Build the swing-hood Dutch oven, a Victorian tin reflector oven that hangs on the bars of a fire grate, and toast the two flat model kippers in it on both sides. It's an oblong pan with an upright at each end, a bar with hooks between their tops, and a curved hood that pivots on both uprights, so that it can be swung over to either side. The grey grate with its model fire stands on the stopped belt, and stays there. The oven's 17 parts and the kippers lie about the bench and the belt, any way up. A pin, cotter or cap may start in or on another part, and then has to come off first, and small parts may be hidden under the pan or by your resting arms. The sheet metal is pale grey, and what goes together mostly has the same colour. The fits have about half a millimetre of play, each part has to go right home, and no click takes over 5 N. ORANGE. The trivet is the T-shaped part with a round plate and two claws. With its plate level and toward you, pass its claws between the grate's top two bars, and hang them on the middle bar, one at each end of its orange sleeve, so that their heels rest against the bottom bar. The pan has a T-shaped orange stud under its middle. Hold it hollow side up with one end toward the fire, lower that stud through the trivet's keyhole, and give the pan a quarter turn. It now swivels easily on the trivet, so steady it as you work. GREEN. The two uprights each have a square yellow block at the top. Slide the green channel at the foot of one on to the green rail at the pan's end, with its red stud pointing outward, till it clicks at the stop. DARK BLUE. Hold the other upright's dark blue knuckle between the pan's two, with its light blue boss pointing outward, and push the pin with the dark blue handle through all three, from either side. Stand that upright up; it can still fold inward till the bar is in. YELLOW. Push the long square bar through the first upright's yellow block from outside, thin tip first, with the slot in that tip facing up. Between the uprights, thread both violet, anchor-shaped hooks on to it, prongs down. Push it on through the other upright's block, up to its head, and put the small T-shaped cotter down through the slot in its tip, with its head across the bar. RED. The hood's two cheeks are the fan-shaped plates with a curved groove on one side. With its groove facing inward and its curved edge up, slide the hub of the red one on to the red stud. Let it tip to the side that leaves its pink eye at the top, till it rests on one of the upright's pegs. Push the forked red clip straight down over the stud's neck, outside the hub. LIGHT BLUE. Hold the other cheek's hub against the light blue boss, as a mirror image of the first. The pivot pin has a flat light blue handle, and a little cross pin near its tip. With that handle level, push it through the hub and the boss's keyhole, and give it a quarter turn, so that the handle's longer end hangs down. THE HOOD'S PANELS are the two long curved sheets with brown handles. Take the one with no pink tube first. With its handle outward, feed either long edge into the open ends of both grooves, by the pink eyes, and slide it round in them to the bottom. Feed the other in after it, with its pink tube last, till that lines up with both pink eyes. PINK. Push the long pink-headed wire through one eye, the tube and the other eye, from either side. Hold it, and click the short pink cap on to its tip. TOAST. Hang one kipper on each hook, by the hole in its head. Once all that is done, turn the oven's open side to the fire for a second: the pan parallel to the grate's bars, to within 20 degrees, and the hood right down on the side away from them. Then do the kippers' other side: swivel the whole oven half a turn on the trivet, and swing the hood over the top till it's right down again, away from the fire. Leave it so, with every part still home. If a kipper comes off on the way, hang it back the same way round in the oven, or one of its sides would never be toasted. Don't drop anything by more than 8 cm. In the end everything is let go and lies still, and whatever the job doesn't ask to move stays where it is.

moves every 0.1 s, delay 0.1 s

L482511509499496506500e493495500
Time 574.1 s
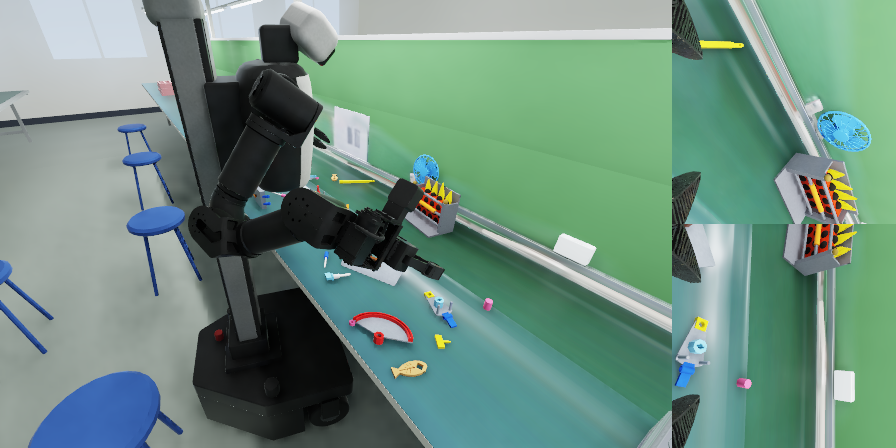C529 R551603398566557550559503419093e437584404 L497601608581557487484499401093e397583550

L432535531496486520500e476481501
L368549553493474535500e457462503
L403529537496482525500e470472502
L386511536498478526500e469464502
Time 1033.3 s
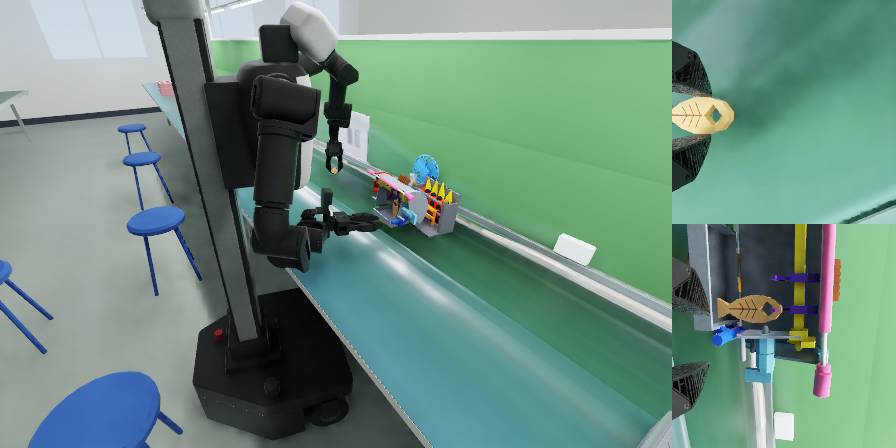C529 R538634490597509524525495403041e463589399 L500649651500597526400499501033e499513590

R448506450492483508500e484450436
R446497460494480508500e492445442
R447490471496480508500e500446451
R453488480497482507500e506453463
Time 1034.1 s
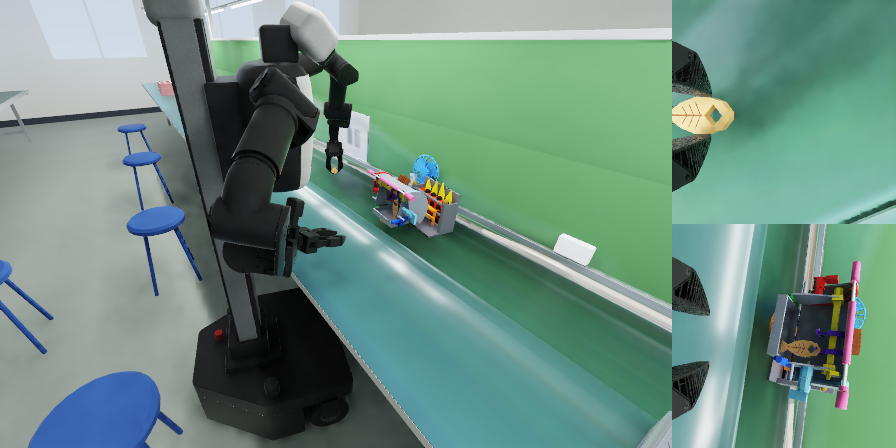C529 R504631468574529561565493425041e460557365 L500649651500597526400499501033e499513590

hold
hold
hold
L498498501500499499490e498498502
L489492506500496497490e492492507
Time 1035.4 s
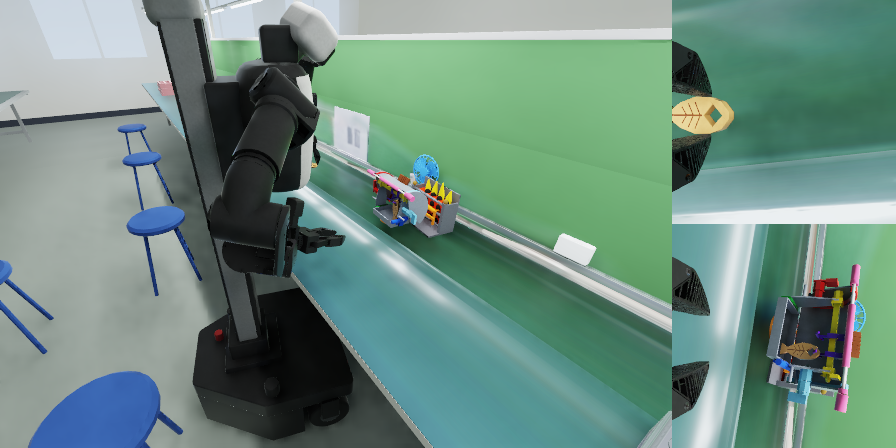C529 R504631468573529562566493425041e460557365 L472639644525595518414531458033e468497607

L506506403480476473490e430511518
L526500393478477472490e434523514
L544489388477479472490e441532510
L555475389476481473490e451539506
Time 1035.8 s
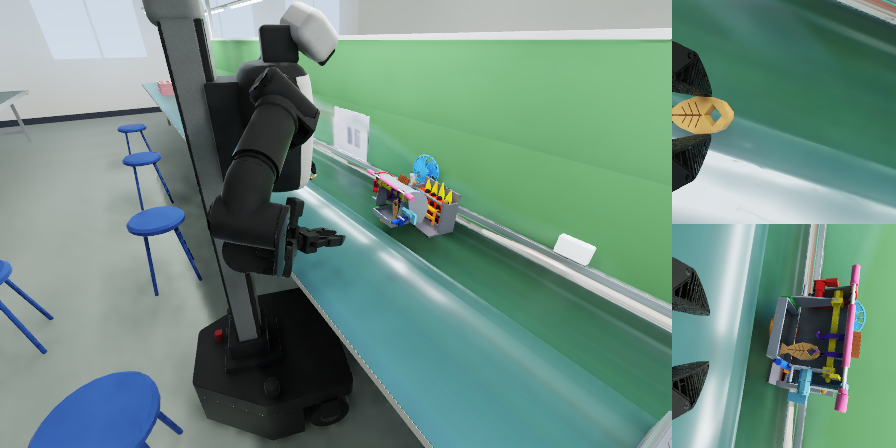C529 R504631468573529562566493425041e460557365 L476639605556582507448542425033e442502614

L560461396475483474490e462544504
L559450408476485476490e473546501
L553444421478488478490e482544499
L544444434480491481490e490540498
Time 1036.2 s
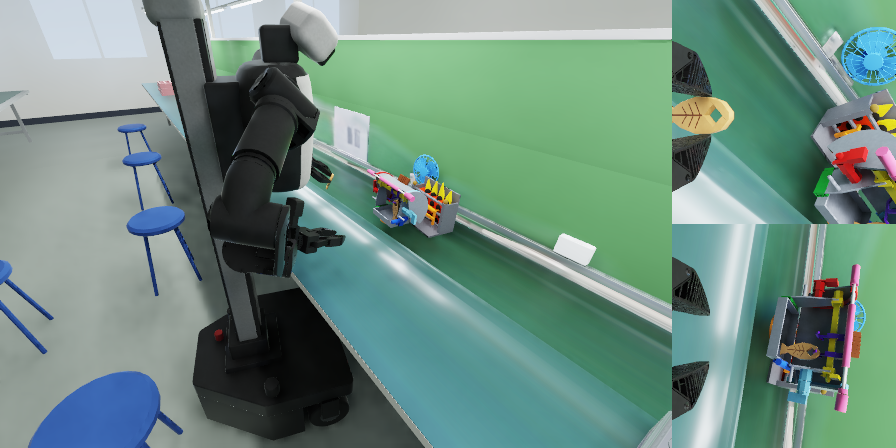C529 R504631468573529562566493425041e460557365 L499622566582558500482526405033e428518616

L533450449483494486490e496532498
L523460465487496490490e499523498
L513476480493498494490e500514499
L504491491497499498490e500507499
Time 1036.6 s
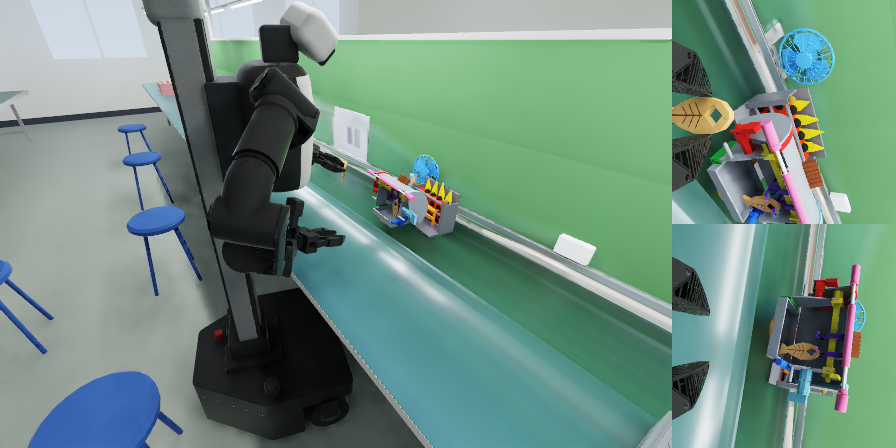C529 R504631468573529562566493425041e460557365 L511604548591542497493508401033e425530615

L501498497
hold
hold
hold
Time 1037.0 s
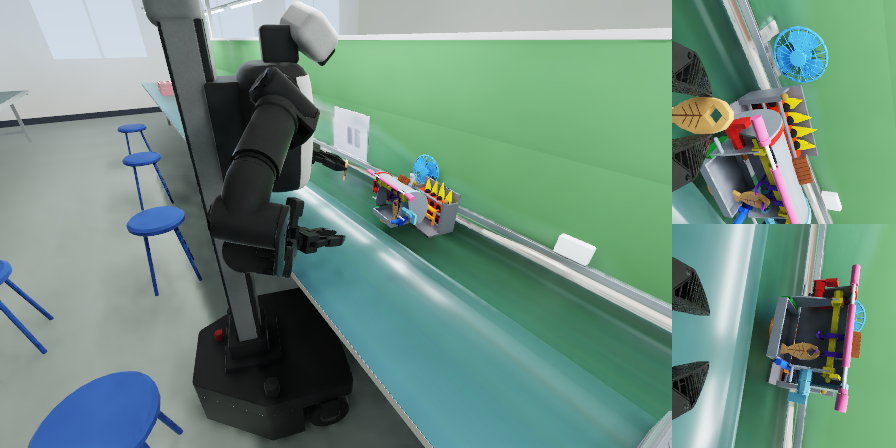C529 R504631468573529562566493425041e460557365 L512603547591541497494506400033e425532615

L501503499e500505499
L505509496499500499490e501516498
L511517491499499498490e504531495
L518522485499499496490e507545491
L524525477498500495490e511553486
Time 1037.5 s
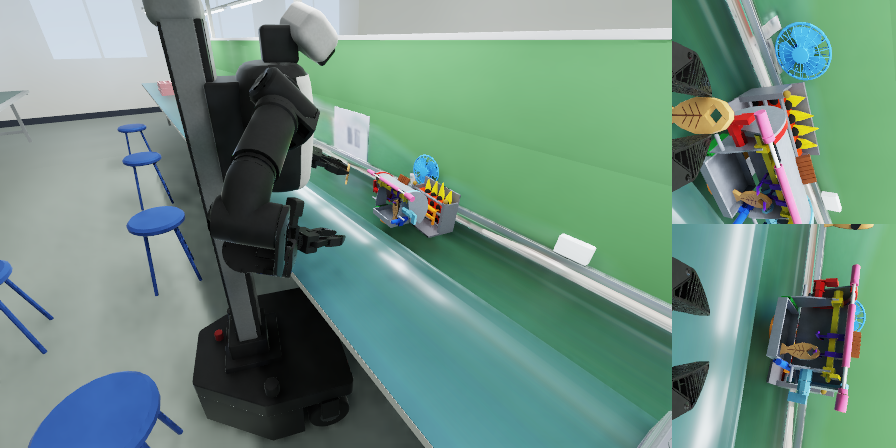C529 R504631468573529562566493425041e460557365 L515607544592539497495505400033e427540613

L528528470498500496490e516557481
L531526463498500496490e521558475
L534522457498500495490e525556470
L534517454498501495490e527550467
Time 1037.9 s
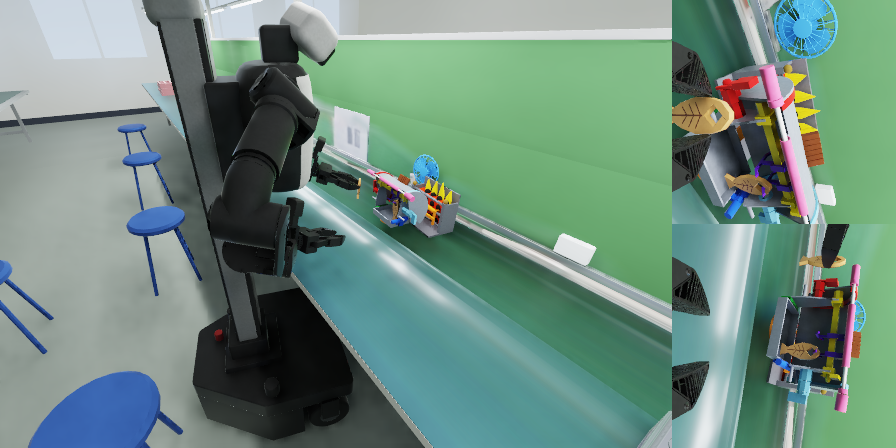C529 R504631468573529562566493425041e460557365 L526618531594533497495503400033e433562605

L532512454498502496490e527542467
L528507459498501496490e525533469
L521504467499501497490e520524474
L512502478e513514484
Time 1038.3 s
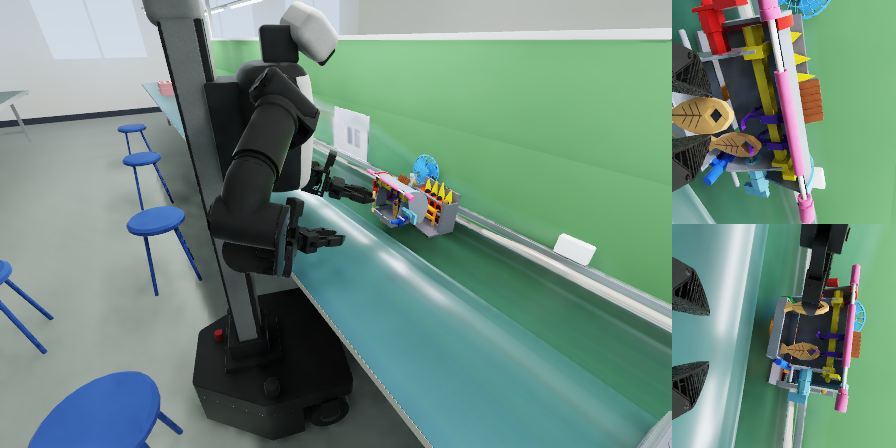C529 R504631468573529562566493425041e460557365 L538622514596528494494501400033e443578593

L505501491e505506493
L502501498
hold
hold
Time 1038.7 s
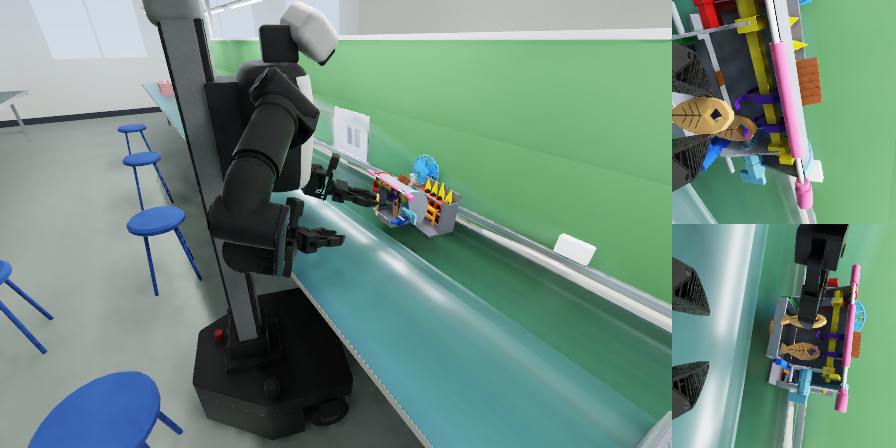C529 R504631468573529562566493425041e460557365 L540622510596527494493501400033e446581590

hold
L507501501e503501498
L518503501e509503496
L522501502e511503495
L514499502e507502497
L505499501
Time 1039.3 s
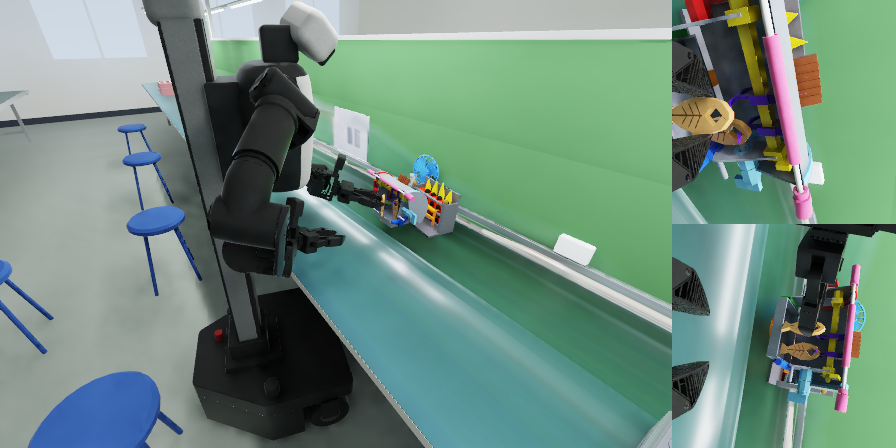C529 R504631468573529562566493425041e460557365 L546623510596527494493501400033e448582589

hold
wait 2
L501500500499499500490
hold
L503500501
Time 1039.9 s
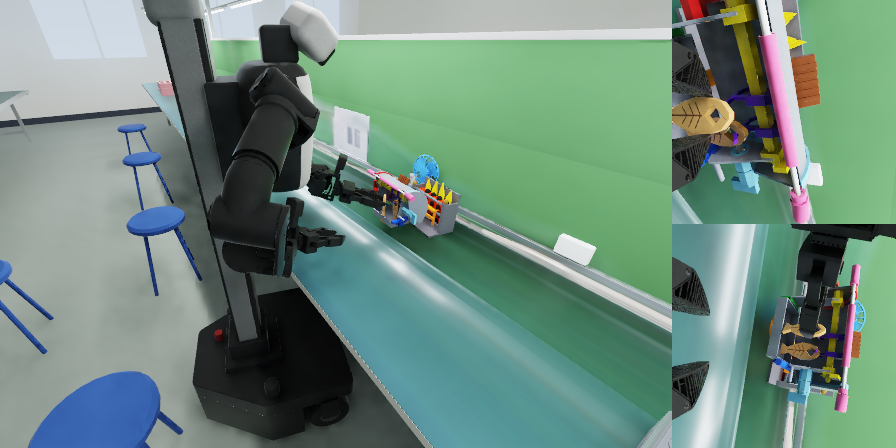C529 R504631468573529562566493425041e460557365 L547623510596527494493500400033e448582589

L505501502
L506500503
L505500503
L505500502
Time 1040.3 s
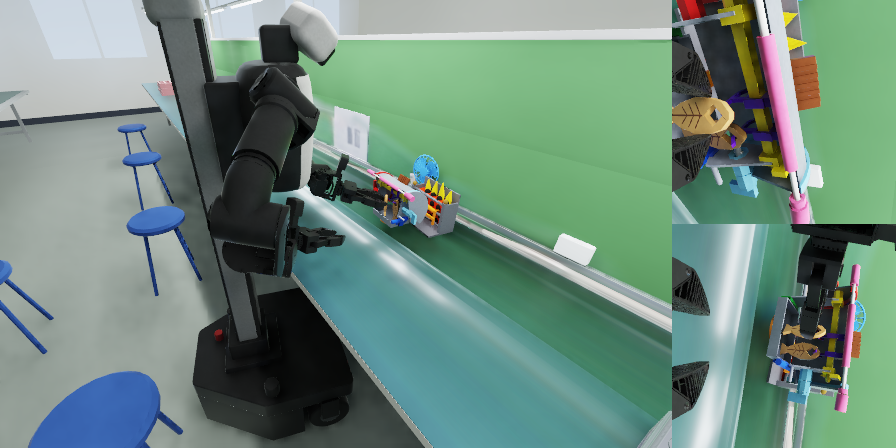C529 R504631468573529562566493425041e460557365 L548624511596527494494500400033e449582588

L505501502
L505500502
L503500501
L503500501
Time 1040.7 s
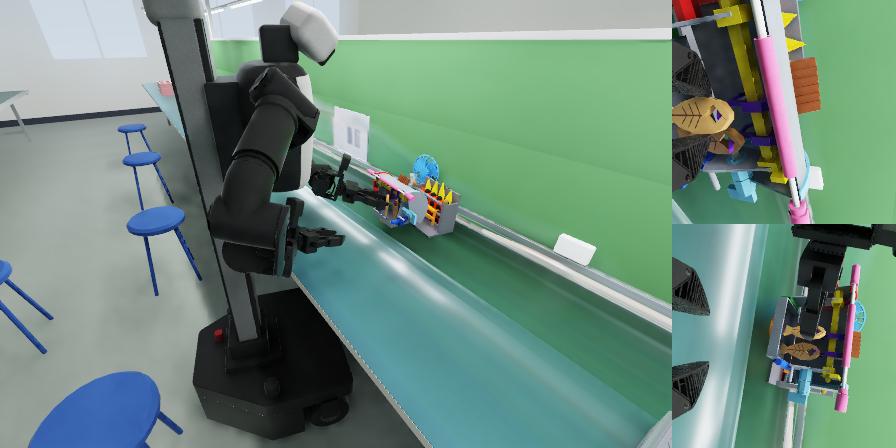C529 R504631468573529562566493425041e460557365 L550624512596527494494500400033e450582588

L503500501
L504500502
L504501502
L504501502
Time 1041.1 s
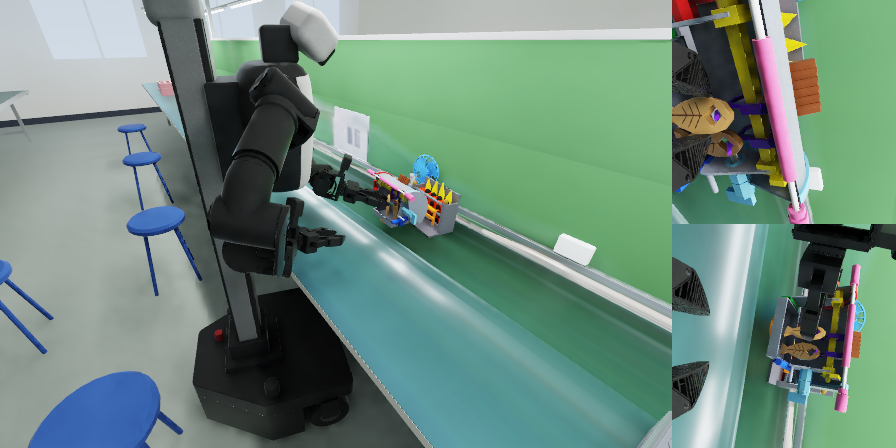C529 R504631468573529562566493425041e460557365 L551624512596527494494500400033e450582589

L502500501
L502500500
L503501500
L504502501
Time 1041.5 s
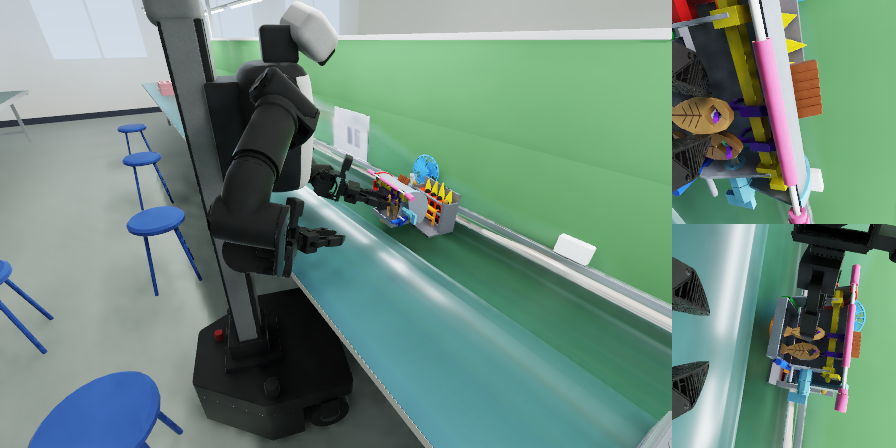C529 R504631468573529562566493425041e460557365 L552625513596527494494500400033e450582588

L503502501
L502501501
hold
hold
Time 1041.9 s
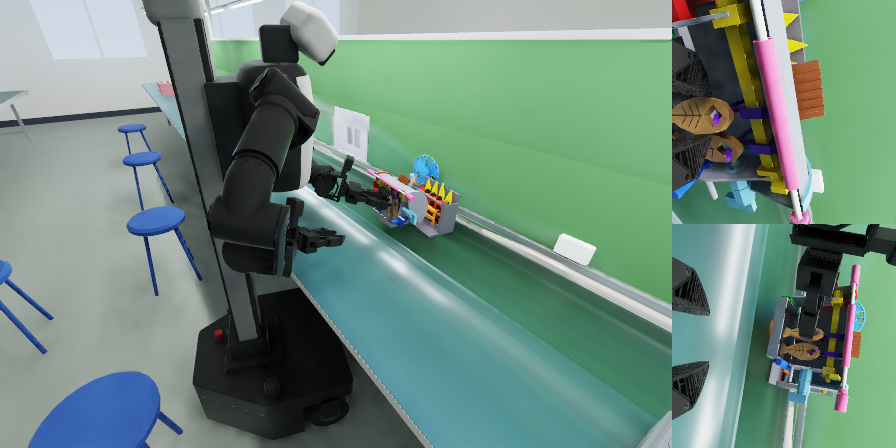C529 R504631468573529562566493425041e460557365 L553626513596527494494500400033e450582588

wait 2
L501500500500500500514
L501500500500500500508
L500500500500500500505
hold
